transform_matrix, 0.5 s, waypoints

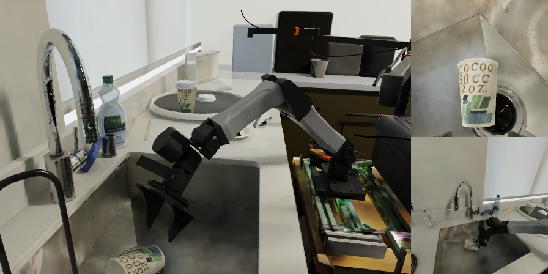R 482 369 -80, 39 62 -68, 84 -54 -1, 74. Camera 280 972 403, 15 -92 -36, -99 -16 1
matrix: 0.369 0.844 0.389 0.482 0.571 -0.536 0.622 0.369 0.733 -0.008 -0.680 -0.080; gripper: 0.074

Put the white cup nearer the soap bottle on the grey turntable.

matrix: 0.380 0.840 0.388 0.494 0.573 -0.543 0.614 0.395 0.726 -0.011 -0.688 -0.124
